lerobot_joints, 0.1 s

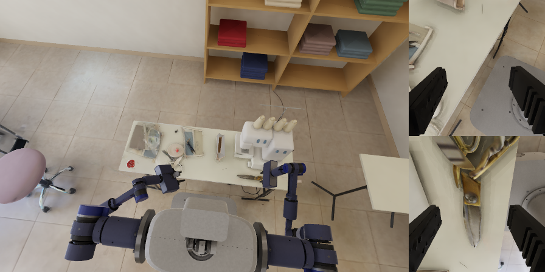R joints -90 73 96 -121 30 116 103, 381 -342 78, 7 17 -98, -100 6 -6, 48. L joints 82 67 -41 -129 -24 70 0, 308 152 166, 35 -62 -70, -87 -49 1, 46. Camera 19 9 1312, 44 3 -90, 11 -99 2
{"right_j1.pos": -90.2, "right_j2.pos": 73.5, "right_j3.pos": 95.7, "right_j4.pos": -121.1, "right_j5.pos": 30.0, "right_j6.pos": 115.7, "right_j7.pos": 102.5, "right_grip.pos": 59, "left_j1.pos": 82.1, "left_j2.pos": 67.4, "left_j3.pos": -41.4, "left_j4.pos": -129.3, "left_j5.pos": -23.9, "left_j6.pos": 70.2, "left_j7.pos": 0.2, "left_grip.pos": 56}

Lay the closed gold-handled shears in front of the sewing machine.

{"right_j1.pos": -90.2, "right_j2.pos": 73.5, "right_j3.pos": 95.6, "right_j4.pos": -121.1, "right_j5.pos": 30.0, "right_j6.pos": 115.7, "right_j7.pos": 102.5, "right_grip.pos": 59, "left_j1.pos": 83.3, "left_j2.pos": 66.6, "left_j3.pos": -41.5, "left_j4.pos": -129.6, "left_j5.pos": -23.4, "left_j6.pos": 68.8, "left_j7.pos": 0.7, "left_grip.pos": 56}
